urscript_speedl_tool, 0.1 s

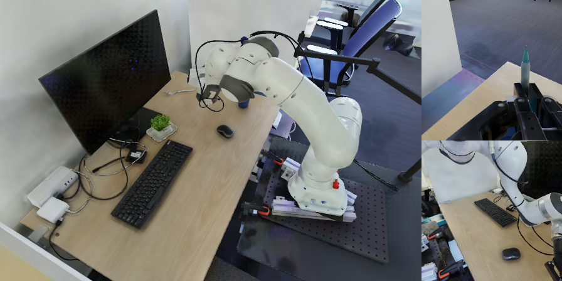R 205 810 1080, 92 36 19, 21 -3 -98, 9. Camera 930, 0 75 66, 100 0 0

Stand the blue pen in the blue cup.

speedl(in_tool([-0.005, 0.000, -0.003, 0.00, 0.00, 0.00]), a=5)
rq_move(255)
